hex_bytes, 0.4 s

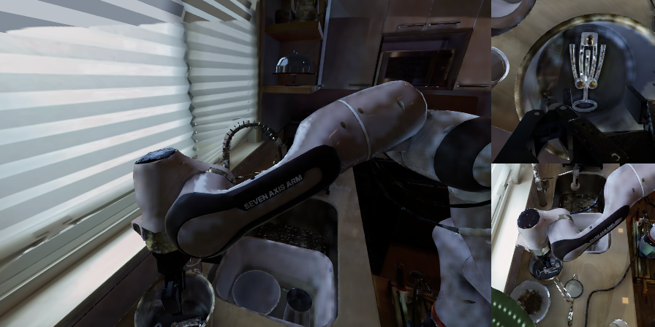R -148 465 342, 1 100 -1, 14 -1 -99, 59. Camera 836, 0 37 93, 100 0 0

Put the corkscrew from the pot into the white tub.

7F08009D080B803823560
